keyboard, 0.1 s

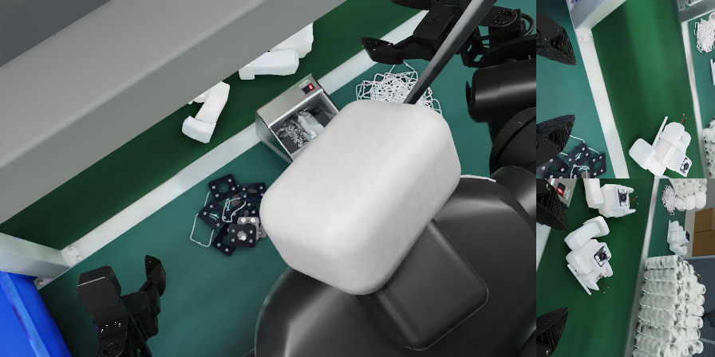R 185 900 498, -64 59 49, 61 1 79, 92. L -239 972 77, -21 73 65, 95 0 30, 63. Camera 1128, 0 97 23, 100 0 0

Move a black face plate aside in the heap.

L> d9 f8 w2 k2 e1 l1 x1
